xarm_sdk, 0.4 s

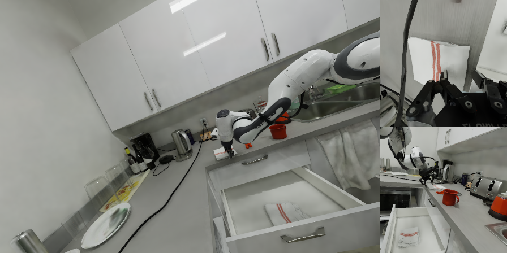R 873 25 27, 39 -28 -88, -66 58 -48, 55. Camera 390 633 413, 77 -62 -14, -62 -68 -38
arm.set_servo_cartesian([873.3, 24.9, 27.4, -151.2, 2.6, -130.2])
arm.set_gripper_position(554)

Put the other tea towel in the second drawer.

arm.set_servo_cartesian([878.9, 27.9, 29.2, -150.1, 4.2, -129.6])
